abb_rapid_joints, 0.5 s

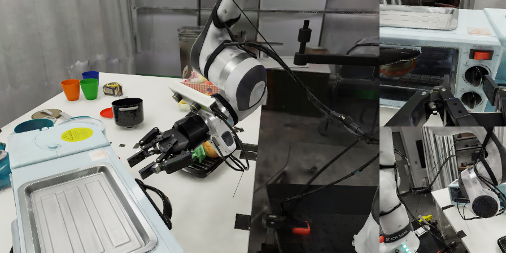R joints -16 11 -16 -148 103 109 21, 504 -67 159, 74 61 -28, 64 -77 2, 47. Camera 374 464 520, 4 -89 -45, -100 -5 0
MoveAbsJ [-15.7,11.1,-16.4,-148.0,102.9,108.8,20.8], vmax, fine, tool0;
g_MoveTo 47.3;

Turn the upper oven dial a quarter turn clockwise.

MoveAbsJ [-18.7,22.2,-15.6,-146.6,114.0,93.0,9.8], vmax, fine, tool0;
g_MoveTo 47.5;
